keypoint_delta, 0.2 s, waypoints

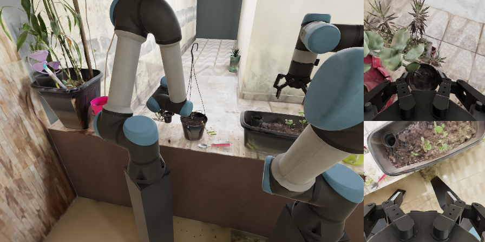R 433 357 703, 0 100 -2, 80 -1 -60, 85. L -89 633 1053, -7 91 42, 99 0 16, 54. Camera 712, 0 55 84, 100 0 0

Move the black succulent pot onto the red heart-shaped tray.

L470449522454500496534500504
